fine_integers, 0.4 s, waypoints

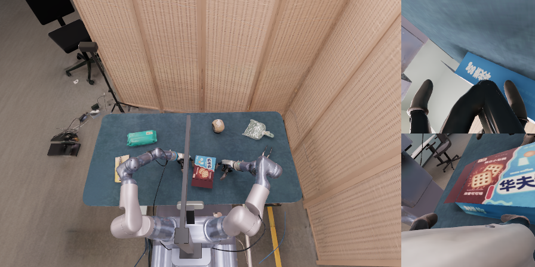R 356 -181 50, -50 74 -44, 82 25 -52, 97, tips -10 68 139, -19 154 143, -23 81 89, -39 73 79, -55 74 71. L 385 16 54, -69 -60 -41, 71 -46 -53, 96, tips 29 66 138, 42 150 141, 34 79 81, 48 76 68, 58 79 49. Camera -130 -39 1383, 51 -2 -86, -2 -100 1
35585,-18146,5042,-14527,-14289,-2255,9699,-985,6807,13924,-1943,15376,14282,-2283,8131,8864,-3909,7274,7933,-5526,7381,7082,38491,1621,5442,20353,15989,-16783,9598,2935,6576,13814,4186,15010,14114,3412,7920,8119,4790,7587,6795,5766,7853,4928

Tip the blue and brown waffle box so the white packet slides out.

35614,-15842,7392,-14548,-14415,-2310,9630,-985,6807,13924,-1943,15377,14282,-2283,8131,8864,-3909,7274,7932,-5526,7381,7082,37952,-921,7862,20480,15935,-16335,9600,2935,6576,13814,4185,15012,14114,3412,7920,8119,4790,7587,6795,5766,7853,4928
